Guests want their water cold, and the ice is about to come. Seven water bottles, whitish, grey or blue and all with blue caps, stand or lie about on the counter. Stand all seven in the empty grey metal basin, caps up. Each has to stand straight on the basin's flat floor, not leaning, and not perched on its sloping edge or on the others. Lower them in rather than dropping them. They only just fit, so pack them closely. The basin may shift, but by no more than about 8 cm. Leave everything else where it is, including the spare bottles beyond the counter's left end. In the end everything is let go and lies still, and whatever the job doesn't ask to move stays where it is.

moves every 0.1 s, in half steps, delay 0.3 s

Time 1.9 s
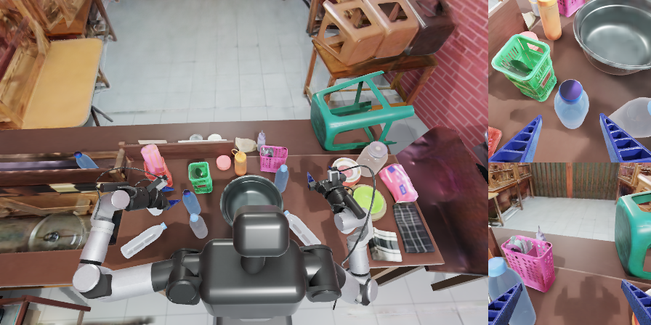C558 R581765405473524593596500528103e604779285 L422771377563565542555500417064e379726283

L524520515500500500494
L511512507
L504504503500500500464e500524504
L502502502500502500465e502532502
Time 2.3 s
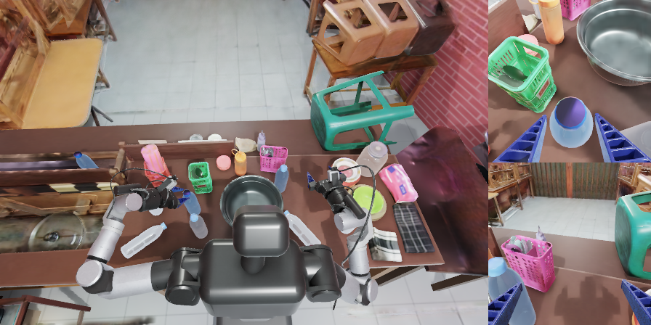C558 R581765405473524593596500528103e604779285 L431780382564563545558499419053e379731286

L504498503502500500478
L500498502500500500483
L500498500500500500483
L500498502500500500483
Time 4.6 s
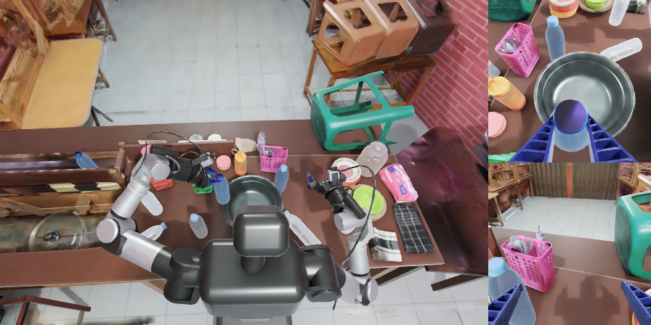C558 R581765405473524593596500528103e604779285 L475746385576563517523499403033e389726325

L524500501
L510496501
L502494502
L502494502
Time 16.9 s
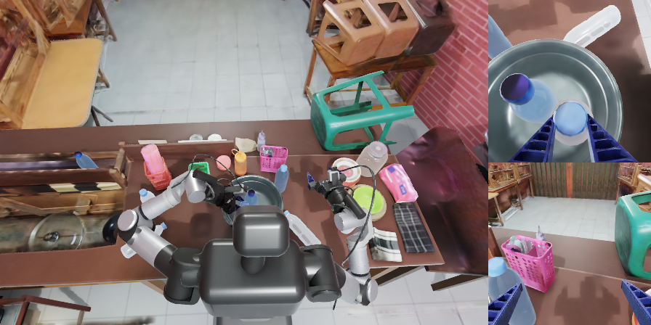C558 R581765405473524593596500528103e604779285 L498780366570572501502500400033e396742333

L498504498
L498504500
L498504500
hold
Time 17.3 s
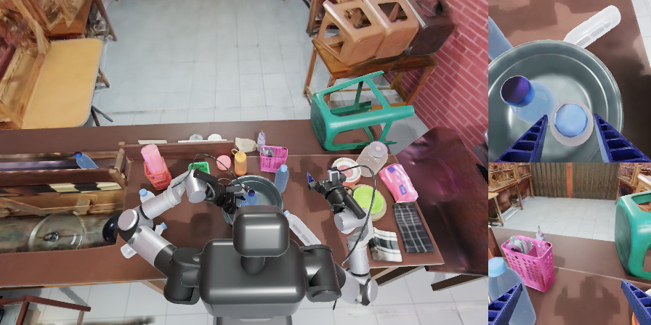C558 R581765405473524593596500528103e604779285 L498779367570572501502500400052e396742334

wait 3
L492484499
L482468500
L451454508503496496500
L423448512503492494500
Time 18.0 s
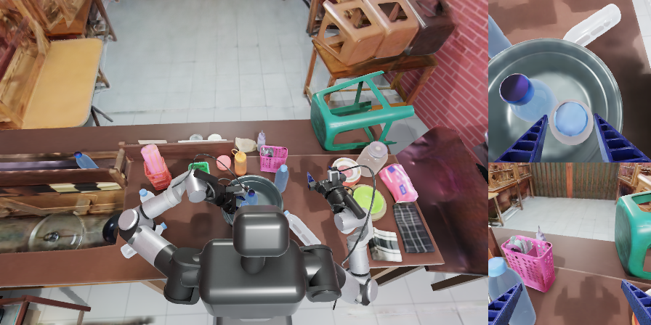C558 R581765405473524593596500528103e604779285 L498780367569572501502500400052e397742334

L395464515501486494511
L377478519501484492511
L369490520499478494506e455474399
L369494520500476498500e468482407
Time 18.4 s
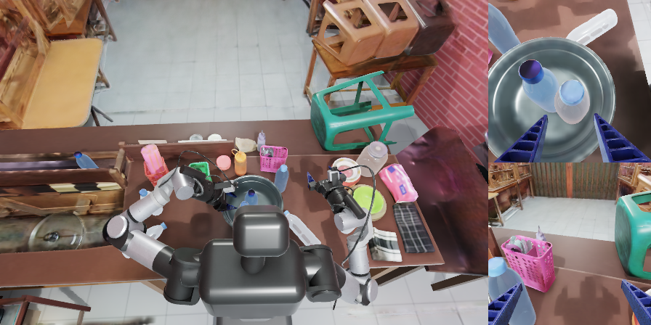C558 R581765405473524593596500528103e604779285 L486771367571570503505500400054e389736325

L371496516500476500500
L369498516500472502500
L367500514498470502500
L367500512498470502500e498540450
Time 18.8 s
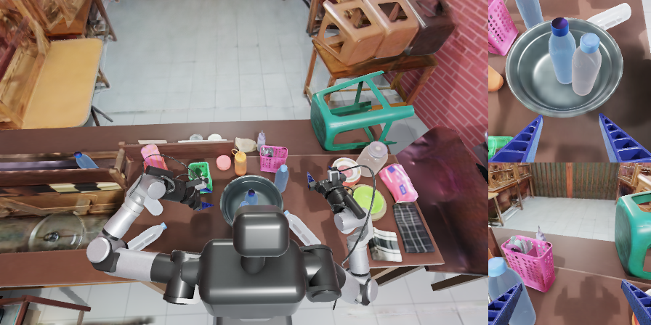C558 R581765405473524593596500528103e604779285 L460768371573567514519500402062e381732305

L367500512500468504500e501540458
L370498510500466504500
L368500508499464504500
L366502507498464502500
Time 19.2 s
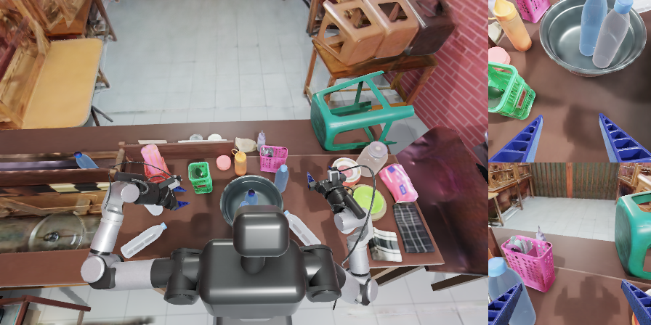C558 R581765405473524593596500528103e604779285 L435768373568569526536499407062e379734294

L367502502498462502500
L367502500498462502500
L373500500500464502500
L377500499500464500500
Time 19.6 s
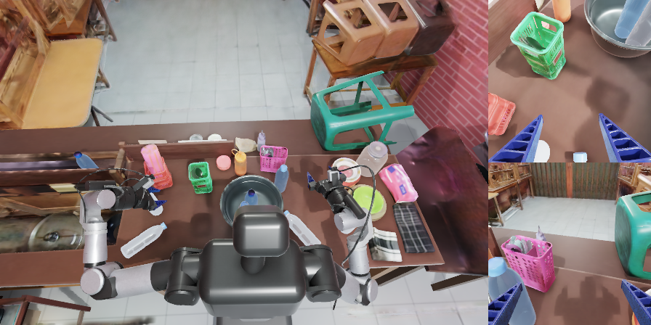C558 R581765405473524593596500528103e604779285 L404769375556571543561500421062e379737286

L411500497500474500500
L441498497500484500500
L474496499500492502500e500506504
L492498499e500508504
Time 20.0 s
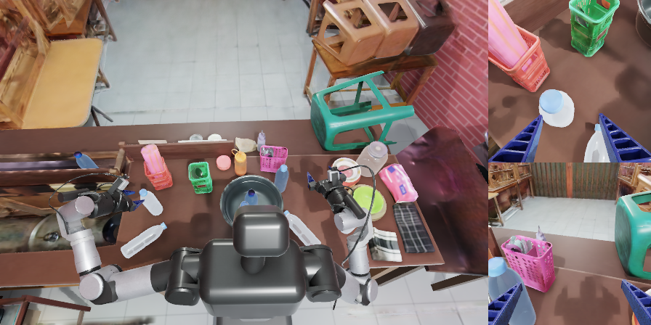C558 R581765405473524593596500528103e604779285 L379769375543571555579499439062e379737283

L502496502
hold
hold
L505506509
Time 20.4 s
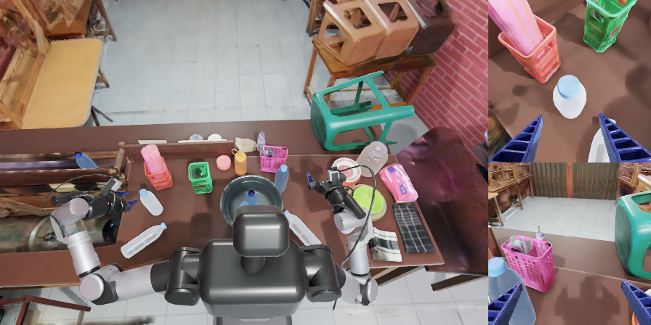C558 R581765405473524593596500528103e604779285 L374769374539572557583500444062e379738284

L510516517502502500500
L520536528
L527548537502502498500
L526546535502502498490
L522540530500502500490
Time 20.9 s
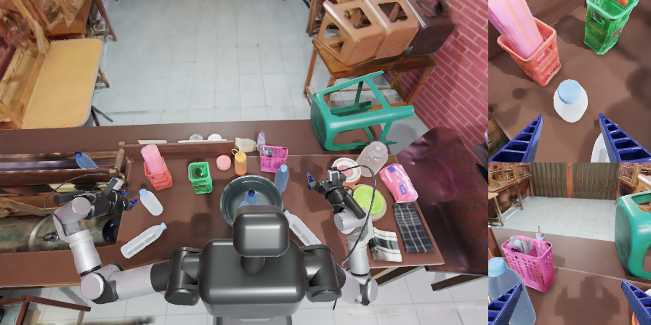C558 R581765405473524593596500528103e604779285 L375771377540571558582500443062e380739285

L515524520500500502493
L509514511e503520512
L506508503500500500463e503520512
L504500503500502498464
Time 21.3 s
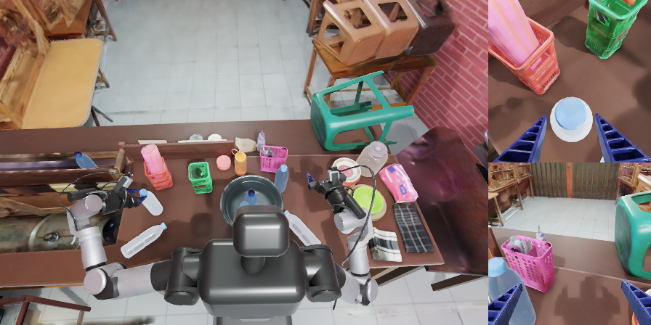C558 R581765405473524593596500528103e604779285 L380780384541570558582500443053e380742287

L500498502500502500478
L500498502500500500483
L500498500500500500483
L500498500500500500483
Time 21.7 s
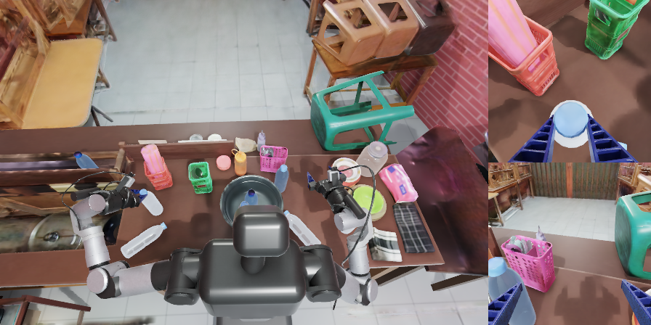C558 R581765405473524593596500528103e604779285 L381781384541571558582500443034e381745288

L502488502
L504478501
L525460505502508500490
L545448508502516500490
L578446513504522500490
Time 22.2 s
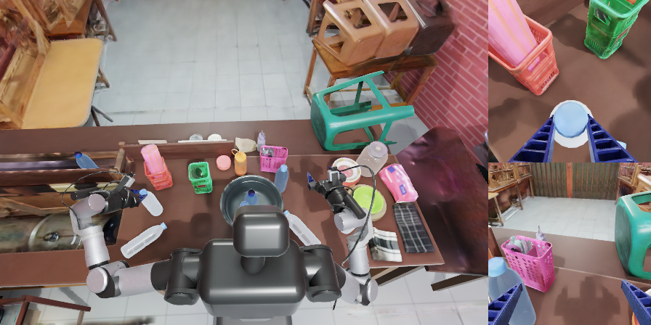C558 R581765405473524593596500528103e604779285 L381781384541571557582499443034e380745289

L600454512502528502490
L612458510502530502490
L610456511502526500490
L612458508502524500490
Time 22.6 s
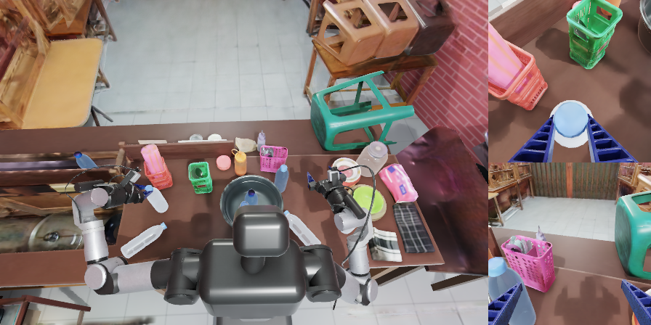C558 R581765405473524593596500528103e604779285 L390773385546571554576499435034e380741291

L612456508502522500490
L612456508502518500490
L612456508502516502490
L612458508502516502490
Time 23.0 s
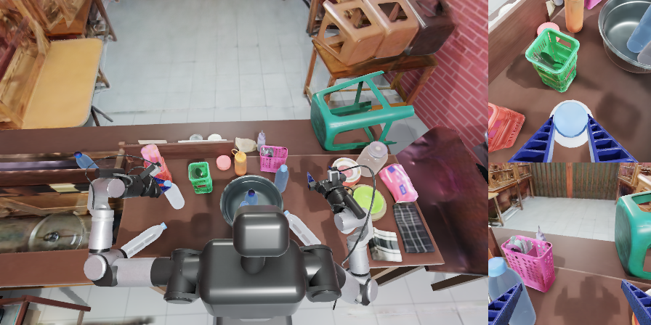C558 R581765405473524593596500528103e604779285 L416764387556571542561499421034e380736298

L612460508502514500490
L612462510502512500490
L614462512502512500490
L617464516504512500490
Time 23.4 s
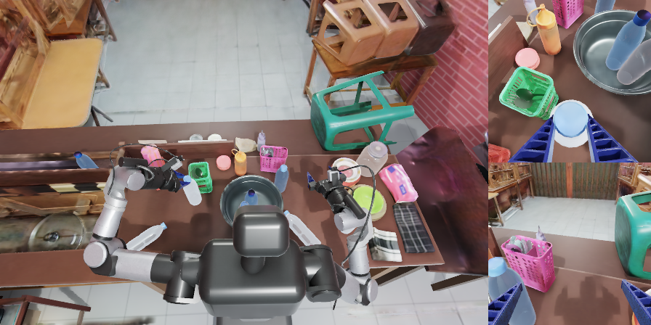C558 R581765405473524593596500528103e604779285 L439756388560571536552499414034e381728307

L619466516504512500490
L611470515504510500490
L605474515502510498490
L574480513502506498490
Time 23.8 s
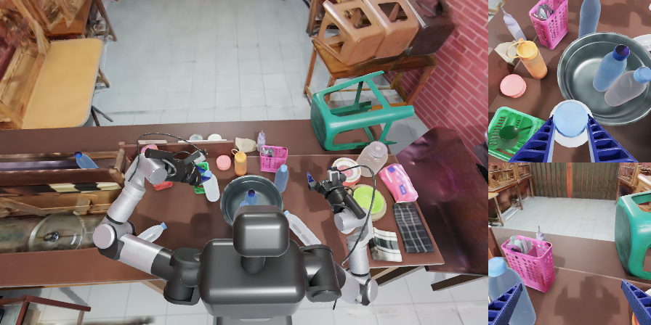C558 R581765405473524593596500528103e604779285 L462751391563571531545499411034e387726322

L550484512502504500490
L521490509
L508492503
L500496502
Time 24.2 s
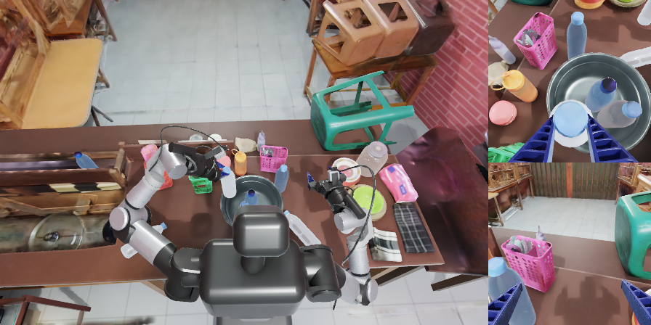C558 R581765405473524593596500528103e604779285 L480747393564571528540500408034e396727335

L502494504
L502494504
L502494502
L502496502
L500496502
hold
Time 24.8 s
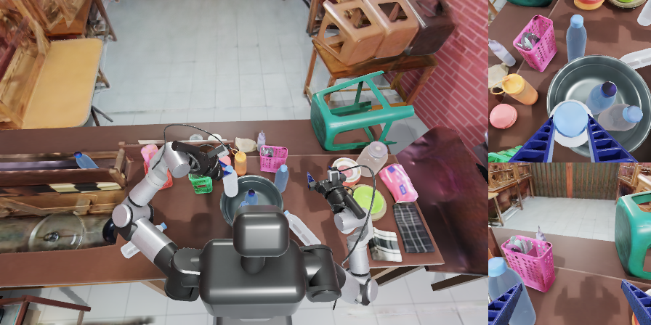C558 R581765405473524593596500528103e604779285 L482747394564571528539500408034e398727337

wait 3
L508508501
L517518504
L529544503
L537562504
